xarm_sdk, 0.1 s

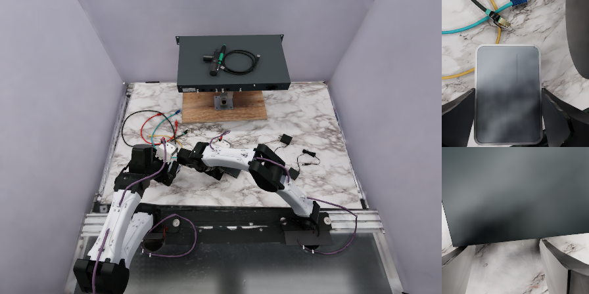R 232 64 22, 46 -32 -83, -57 -82 0, 72. L 187 252 108, 59 -33 -73, -52 -85 -4, 69. Camera -171 38 933, 49 -1 -87, -1 -100 0
right.set_servo_cartesian([231.5, 63.7, 22.2, 179.8, -33.9, -34.4])
right.set_gripper_position(682)
left.set_servo_cartesian([187.5, 252.4, 107.8, -177.0, -42.7, -33.3])
left.set_gripper_position(658)

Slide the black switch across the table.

right.set_servo_cartesian([257.5, 53.6, 21.5, 180.3, -34.2, -42.3])
right.set_gripper_position(683)
left.set_servo_cartesian([177.3, 234.5, 108.8, -180.4, -43.9, -37.7])
left.set_gripper_position(544)
